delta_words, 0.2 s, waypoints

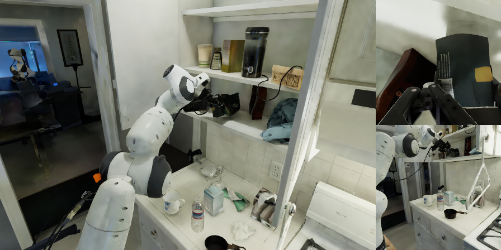R 159 352 1055, 70 60 38, -66 34 67, 56. Camera 895, 0 39 92, 100 0 0

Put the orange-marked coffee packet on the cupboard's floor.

R right 8 down 5 away 9 tipaway 0 close 40
